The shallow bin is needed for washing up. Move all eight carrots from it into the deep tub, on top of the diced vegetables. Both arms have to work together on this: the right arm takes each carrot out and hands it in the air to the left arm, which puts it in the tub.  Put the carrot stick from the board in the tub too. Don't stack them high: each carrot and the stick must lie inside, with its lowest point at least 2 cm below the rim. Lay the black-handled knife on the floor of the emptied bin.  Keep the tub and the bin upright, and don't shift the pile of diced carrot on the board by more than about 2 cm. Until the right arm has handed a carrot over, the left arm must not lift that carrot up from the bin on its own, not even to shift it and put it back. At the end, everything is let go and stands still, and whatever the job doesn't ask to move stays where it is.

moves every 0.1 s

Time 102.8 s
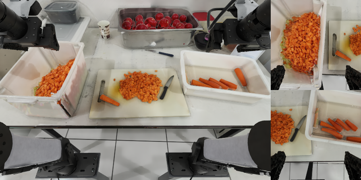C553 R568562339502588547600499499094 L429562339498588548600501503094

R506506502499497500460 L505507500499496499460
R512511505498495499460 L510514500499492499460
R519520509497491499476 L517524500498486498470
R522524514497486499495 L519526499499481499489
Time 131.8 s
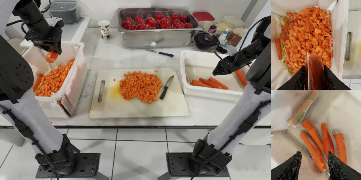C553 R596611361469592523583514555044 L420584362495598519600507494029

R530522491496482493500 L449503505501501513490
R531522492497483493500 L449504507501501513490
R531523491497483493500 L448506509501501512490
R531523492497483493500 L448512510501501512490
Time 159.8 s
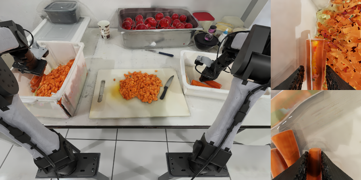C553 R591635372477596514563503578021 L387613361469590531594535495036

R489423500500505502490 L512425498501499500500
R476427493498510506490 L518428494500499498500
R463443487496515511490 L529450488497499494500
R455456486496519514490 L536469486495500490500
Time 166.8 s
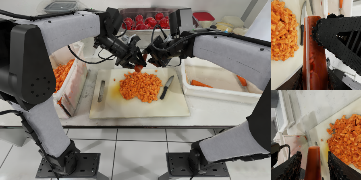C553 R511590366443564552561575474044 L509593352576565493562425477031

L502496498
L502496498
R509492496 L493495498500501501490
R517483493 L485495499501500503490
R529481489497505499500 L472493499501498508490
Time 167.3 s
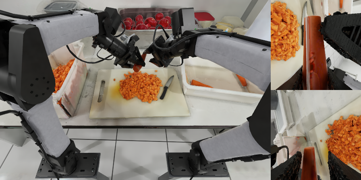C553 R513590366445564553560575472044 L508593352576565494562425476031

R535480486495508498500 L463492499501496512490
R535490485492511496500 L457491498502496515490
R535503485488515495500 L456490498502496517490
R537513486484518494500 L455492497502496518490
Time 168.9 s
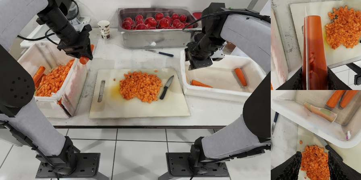C553 R560598360500593538520537409044 L453585355525596515596477487031

R543520481480524492500 L451494495499496518490
R543520480480524492500 L451496495498496516490
R543520479479524492500 L451497494497497515490
R542520478479524492500 L451497495497498514490
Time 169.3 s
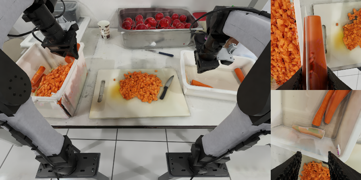C553 R572602360513596524499525403044 L439584355512598518599490491031

R541519477478524492500 L452498496496498513490
R540519475478524492500 L453501496495498512490
R540518475477524492500 L453504497494499511490
R540517473477524492500 L453507498493499511490
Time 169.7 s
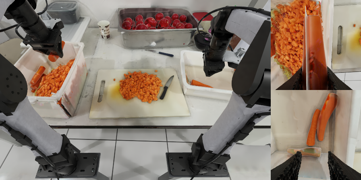C553 R584607359521597507477512403044 L425582355502598520600499494031

R540517472476523492500 L452509499492499511490
R538518470476523493500 L452512500492499510490
R537519469475523493500 L452513500492499510490
R532525469476522494500 L454518500491499509490
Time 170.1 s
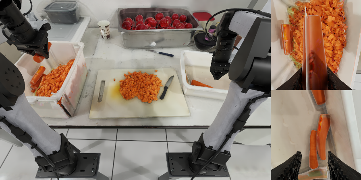C553 R597613358526596489455502411044 L411583354494598518600507497031

R527530469476520494500 L455522502491499508490
R515522470480514496500 L462528504492499506490
R507511473483508497500 L467530506493500505490
R502500475486504498500 L474531507494500504490
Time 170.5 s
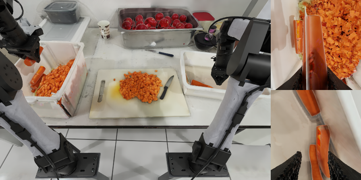C553 R602620356527594478443496418044 L402587353490598514599511497031

R500498477487502499500 L482528505493500503490
R500499477487501500500 L485528505493500502490
R499500477487500500500 L486527504493499502490
R499501479488500501500 L486528503493499502490
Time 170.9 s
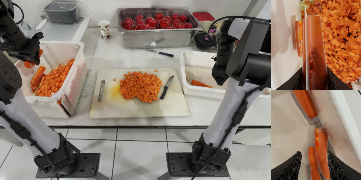C553 R602619354528593475442495418044 L400590354489598513599512496031

R498501482490500501500 L486528502493499501490
R498500486493500501500 L487527502493499501490
R498499491495500501500 L487526502493499501490
R499499494 L488526502493499501490
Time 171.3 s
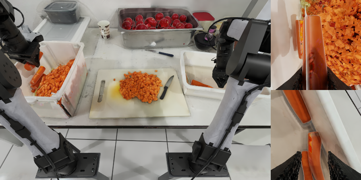C553 R602620351527591468443489419044 L398594354489599512599512496031

R499500497 L488525501493499501490
L490523501494498501490
L491520501494498501490
L492518501494499501490
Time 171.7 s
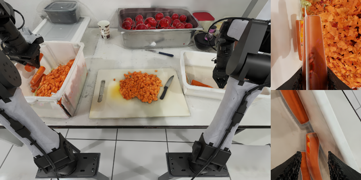C553 R602619350527590467442487419044 L397596354489599512599512496031

L492517500494499501490
L493517500494499501490
L493517500494498501490
L494515500494498501490
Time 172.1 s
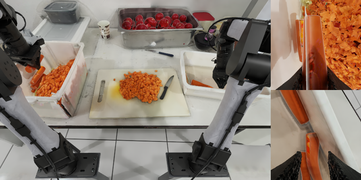C553 R602619350527590466442487419044 L396598355489599509599512495031

L496510499496499501490
L498503499
hold
hold
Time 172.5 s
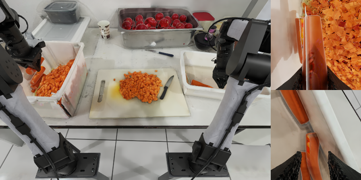C553 R602619350527590466442487419044 L395600354488599506599513495031

hold
hold
R504506501501501500505 L501511500
R508512500501501500505 L501524500
R507511500 L501527500
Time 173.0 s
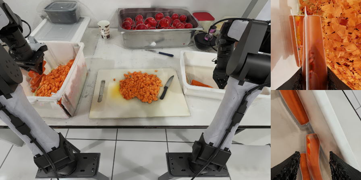C553 R603620350527590466441487420048 L395606353489599503599511495031

R505510501 L499520503
R501518500 L497511507505499502490
R499526499 L497509506505499502490
R499531499 L498507504504499502490
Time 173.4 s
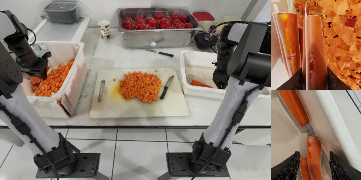C553 R604624349526590466441487420048 L395612353488599504599512495031

R500524501 L498501504503499501490
R500520503 L500500503
R499517502 L502499502
R499518501 L503499501
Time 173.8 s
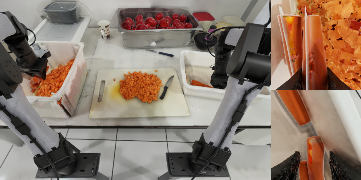C553 R604629349527590466441488420048 L394613354487599505599513495031

R499515500 L503499501
R499514500 L503499501
R498514500 L503499501
R498515499 L503499501
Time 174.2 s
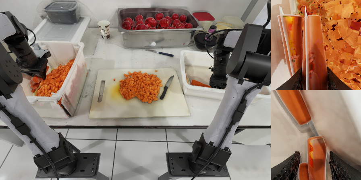C553 R604632349527590467441488420048 L394613354487599505599513496031

R498517499 L502499500
R498514499
R498511498
R497508498
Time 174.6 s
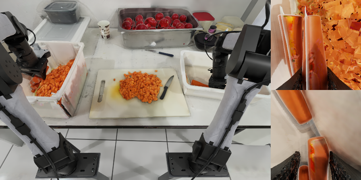C553 R604634350527590467441489420048 L394613354487599505599513496031

R497507498
R497507498
R498507498
R498505497
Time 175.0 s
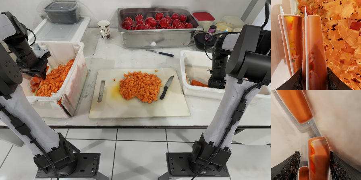C553 R604635350527591468441489420048 L394613354487599505599514496031

R498503497
R498502497
R498500497
R498500497
